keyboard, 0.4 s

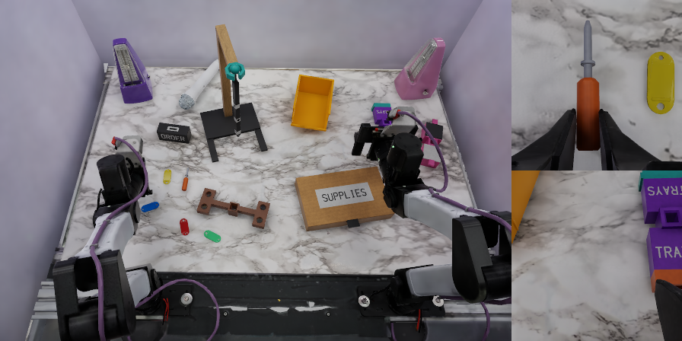R 325 799 573, -1 22 98, 100 3 0, 84. L -294 871 481, -5 53 84, 100 0 6, 13. Camera 936, 1 87 50, 100 -1 0

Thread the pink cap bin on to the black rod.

R> d56 f14 w1 k1 e5 L> x12
